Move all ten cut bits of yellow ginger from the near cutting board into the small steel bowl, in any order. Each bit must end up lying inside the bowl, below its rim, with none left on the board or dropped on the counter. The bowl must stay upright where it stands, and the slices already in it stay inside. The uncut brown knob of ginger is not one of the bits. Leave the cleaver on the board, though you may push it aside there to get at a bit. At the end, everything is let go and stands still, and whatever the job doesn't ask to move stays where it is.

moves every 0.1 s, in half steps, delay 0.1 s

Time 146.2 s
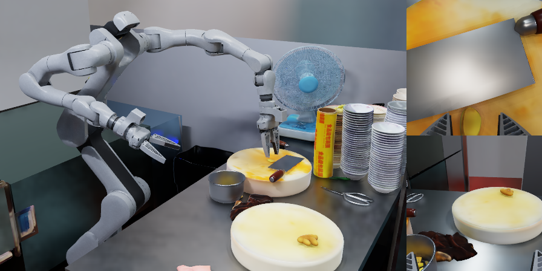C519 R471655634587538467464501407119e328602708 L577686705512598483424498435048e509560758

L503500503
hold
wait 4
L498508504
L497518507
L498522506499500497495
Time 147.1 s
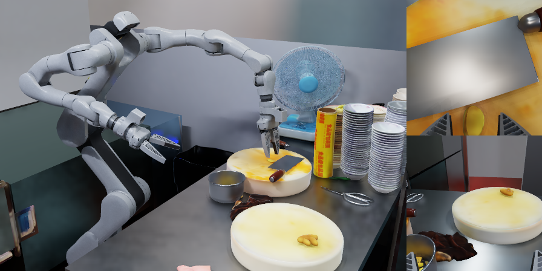C519 R471655634587538467464501407119e328602708 L577687706512598483425498434048e509560759

L499520502499500497495
L497516497
L498510495
L500508496
L502510496
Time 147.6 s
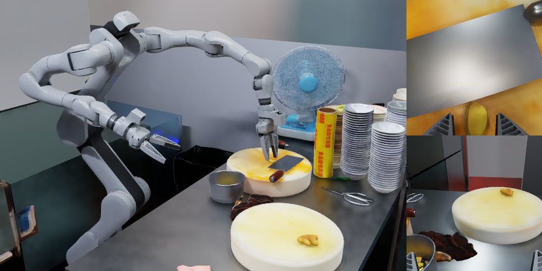C519 R471655634587538467464501407119e328602708 L576691708513598484424499434044e510562760

L502512496
L502512496
L502508496
L502504496500500500460
L502502496500500500460
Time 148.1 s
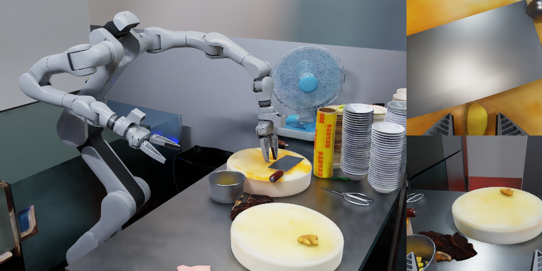C519 R471655634587538467464501407119e328602708 L576693707513598483425499434033e510563760

L501502498500500500478
L500502500500500500480
L500502500500500500480
L500500500500500500480
L492482494
L486464488
L451450456498506499490
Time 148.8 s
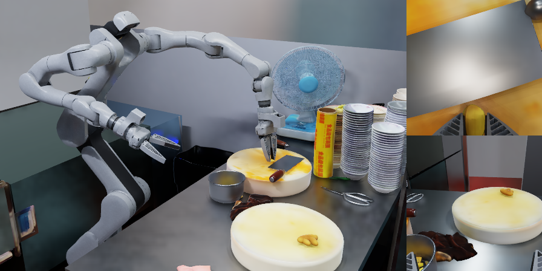C519 R471655634587538467464501407119e328602708 L575692707513598484425499434021e510563760

L422448428498514499490
L408468420497532501490
L410484421500546500490
L417492424500552500490e490472468
L422492428498554499490
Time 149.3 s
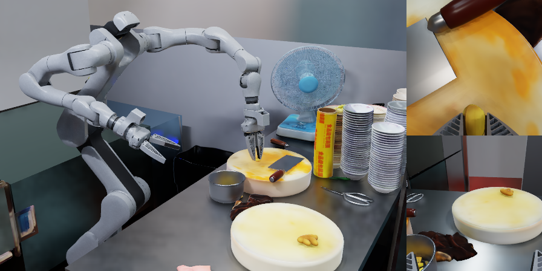C519 R471655634587538467464501407119e328602708 L555686691508598481411499455021e509556761

L428488429496554498490
L426490428497554501490
L419492425498554499490
L409490416498554499490
L405516417500540500490
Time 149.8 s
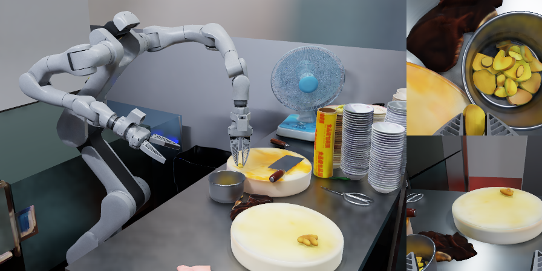C519 R471655634587538467464501407119e328602708 L535685674498598479400499502021e506553751

L409542416498524499490
L440570447497512501490
L468584473
L489566491
L490542492
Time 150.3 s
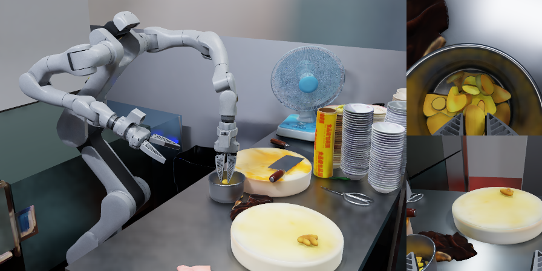C519 R471655634587538467464501407119e328602708 L521699662495598479402499517021e502561740

L496518494500500500515
L498504495500500500515
L502498496500500500513
hold
hold
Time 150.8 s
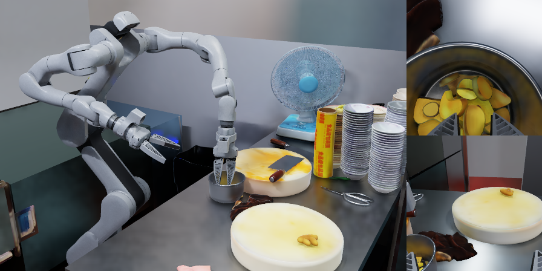C519 R471655634587538467464501407119e328602708 L520703661495598479402498518033e502564738

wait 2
L500482500
L500464500
L501420498
L500388500
L489374515499500497516
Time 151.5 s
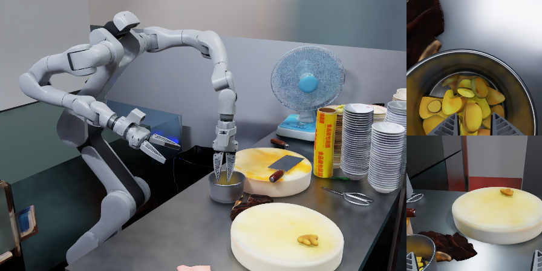C519 R471655634587538467464501407119e328602708 L519693661494598479402498518033e502557741

L478376532499500497516
L472400547501500498522
L469422554500498500515
L474450541500498500508
L485466526
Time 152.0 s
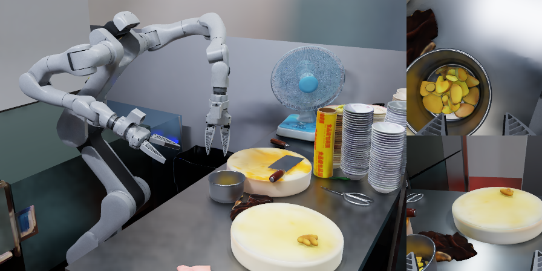C519 R471655634587538467464501407119e328602708 L512669670495598479402498518060e503540753

L491482511
L497492503
L498496499
L497496501
L497496501
L498496499
L498496499
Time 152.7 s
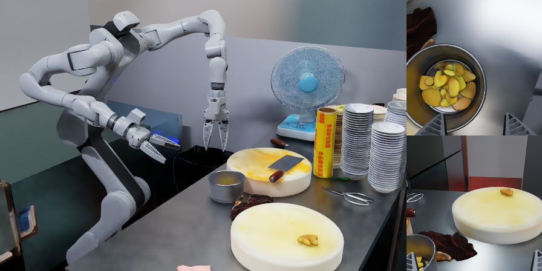C519 R471655634587538467464501407119e328602708 L511666672495598479401499517061e503538757

hold
hold
hold
hold
hold
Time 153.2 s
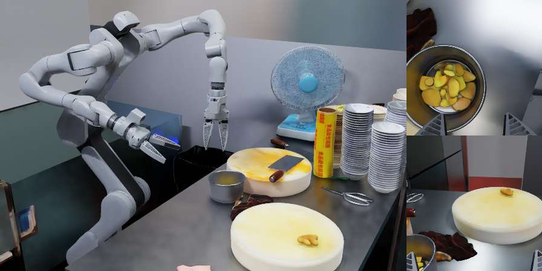C519 R471655634587538467464501407119e328602708 L511666672495598479401499517061e503537757

hold
hold
hold
hold
hold
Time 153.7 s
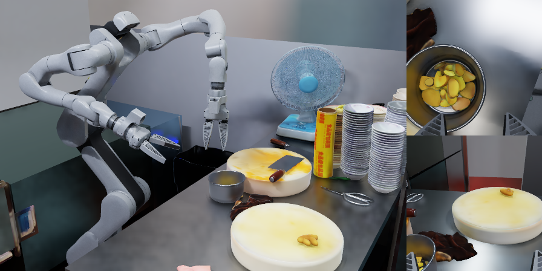C519 R471655634587538467464501407119e328602708 L511666672495598479401499517061e503537757

hold
hold
hold
hold
hold
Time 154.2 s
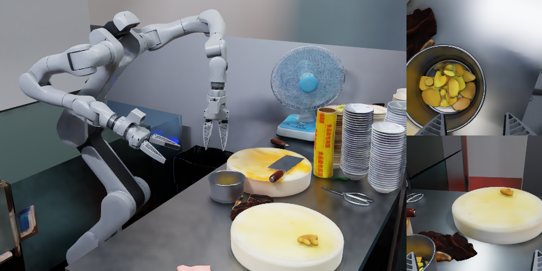C519 R471655634587538467464501407119e328602708 L511666672495598479401499517061e503537757

done
